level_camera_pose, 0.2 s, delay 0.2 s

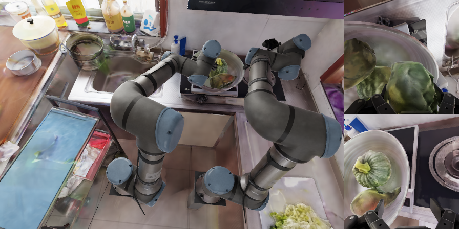R 467 775 772, -32 88 35, 95 32 4, 87. L 193 780 792, 5 85 53, -94 -14 30, 80. Camera 1055, 2 86 51, 100 -2 0
R617694443468588535595532504087 L548695448505585553406486530080

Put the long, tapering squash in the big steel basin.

R617694443468588535595532504088 L550702449505585553406486530040
